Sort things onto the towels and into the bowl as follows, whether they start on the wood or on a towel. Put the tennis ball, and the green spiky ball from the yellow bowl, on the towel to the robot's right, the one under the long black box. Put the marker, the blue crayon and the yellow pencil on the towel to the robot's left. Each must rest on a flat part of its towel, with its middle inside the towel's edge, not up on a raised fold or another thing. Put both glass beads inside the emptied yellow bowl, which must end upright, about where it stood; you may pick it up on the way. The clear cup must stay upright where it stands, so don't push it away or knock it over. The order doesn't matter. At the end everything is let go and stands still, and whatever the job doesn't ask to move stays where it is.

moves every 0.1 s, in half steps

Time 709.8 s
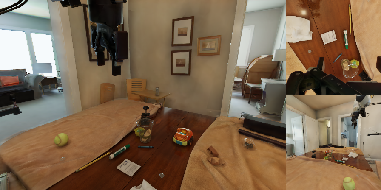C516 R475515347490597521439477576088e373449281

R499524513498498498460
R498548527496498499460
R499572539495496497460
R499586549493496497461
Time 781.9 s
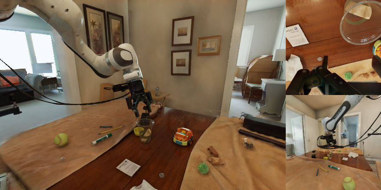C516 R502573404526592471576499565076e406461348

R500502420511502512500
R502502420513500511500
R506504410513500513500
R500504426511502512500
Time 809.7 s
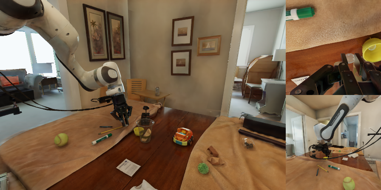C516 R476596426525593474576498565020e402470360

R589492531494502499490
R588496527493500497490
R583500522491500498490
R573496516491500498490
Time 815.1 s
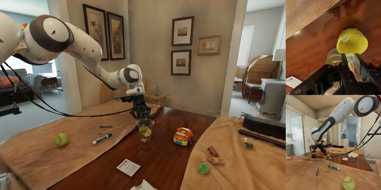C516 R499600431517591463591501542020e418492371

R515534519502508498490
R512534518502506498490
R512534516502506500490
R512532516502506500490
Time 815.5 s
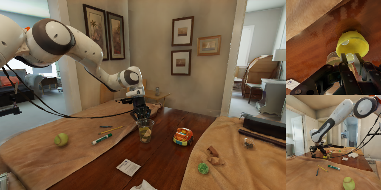C516 R499602431517591462591501541020e418494371

R512528516504506499490
R512524518504506499490
R512520518504506499490
R513518520503506497490
R512518518503506497490
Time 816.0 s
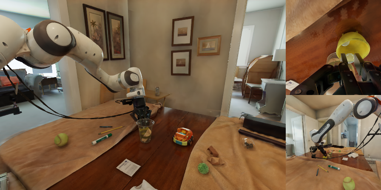C516 R500603431516591461591501541020e418495372

R510518518504506499490
R510516516
R509510514
R507502511
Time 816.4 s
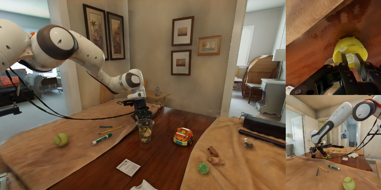C516 R501606432516591462592500539020e420498372

R504496507
R498492502
R498494498
R497496497
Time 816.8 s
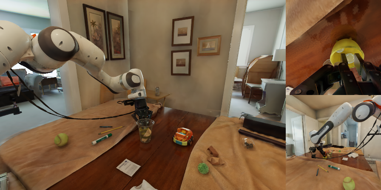C516 R501606433516591463592500538020e420499373

R497498497
R497498497
R497498497
R497498497
R499498496
R499498496
R497498497
R497498497
R497498497
R497498497500498500514
R497496497500498500506
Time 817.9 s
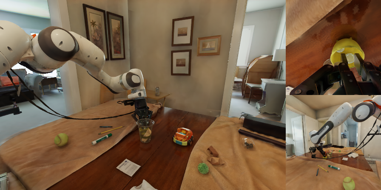C516 R501606433516591462592500538023e420499373

R498490498500498500506
R496482501
R492476510498502498500
R485472516495506497500
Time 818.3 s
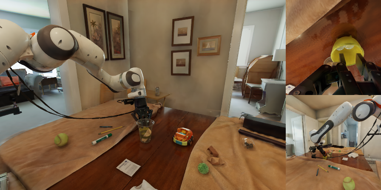C516 R501604433515591462593500538025e420498372

R487480515495506497500
R493488516
R501496512
R504500509
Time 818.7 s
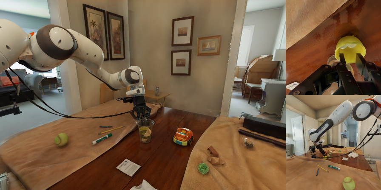C516 R499602434514591461593501536025e419498373

R506500509
R506502509
R506504507
R507506505
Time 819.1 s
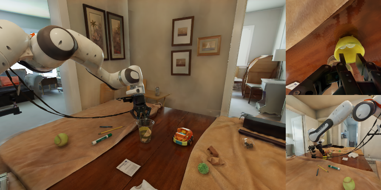C516 R499601435515591461594500535025e419498373

R506506501
R506504499
R504500499
hold
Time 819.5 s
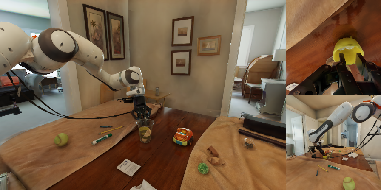C516 R500602435515591460594499535025e419500373

R500496500
hold
hold
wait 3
R500498498500500500540
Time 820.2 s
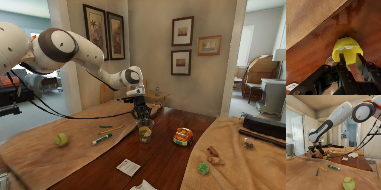C516 R500602435516591460594499535027e419500373

R500498498500500500540
R500498498500500500540
R499498496500500500534
R499500496500500500525
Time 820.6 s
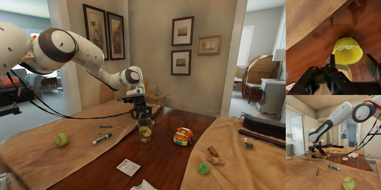C516 R500602435516591460594499535059e419500373

R499500496500500500517
R501506494500500500508
R502512491
R501522487
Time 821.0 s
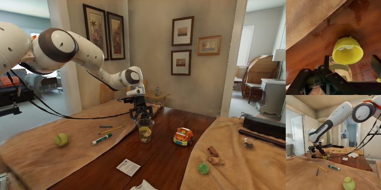C516 R500602435515590460594500535072e419500373

R503528485
R503528487
R506528490
R509526494
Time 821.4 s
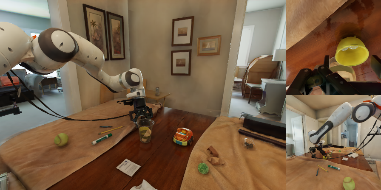C516 R499605432514590459594501535072e419500373

R509526496
R508522498
R508522500
R510522500
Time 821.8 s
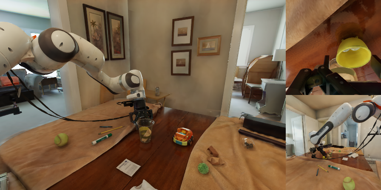C516 R499607431514590459594501535072e419500373

R511520502
R509518502
R509516504
R509514504
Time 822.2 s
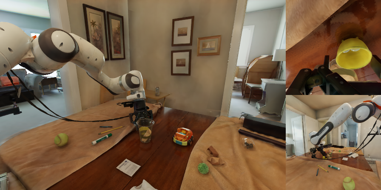C516 R499607431514590459594501535072e419500373

R509514504
R509512504
R507512503
R504508501
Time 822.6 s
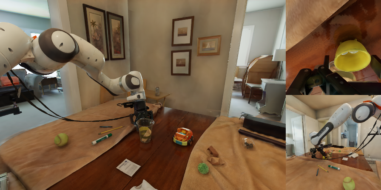C516 R500609431516590460593500535072e419500373

R502504502
hold
hold
hold
hold
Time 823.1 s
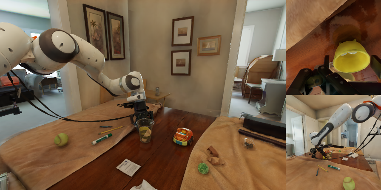C516 R501609431516590460593499535072e420500373

R498498502500500502460
R498498502500500502460
R498498502500500502460
R500498502500500502460
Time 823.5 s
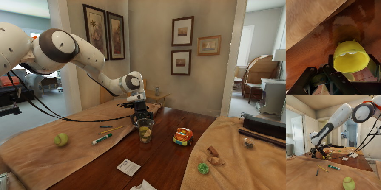C516 R501609431516590460594499535060e420500373

R498498502500500502460
R498498502500500502460
hold
hold
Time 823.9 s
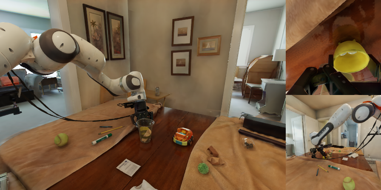C516 R501609432515591461594499535060e420500373

hold
hold
R498500498
hold
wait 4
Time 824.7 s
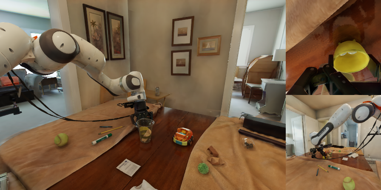C516 R500609432515591461594500535060e420500373

R498492498
R494486499
R483482498
R474482496
R472482492
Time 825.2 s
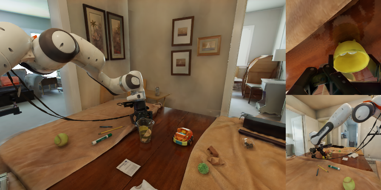C516 R499608432515591461593500535060e420500373

R468488487
R469494482
R471498480
R475498481
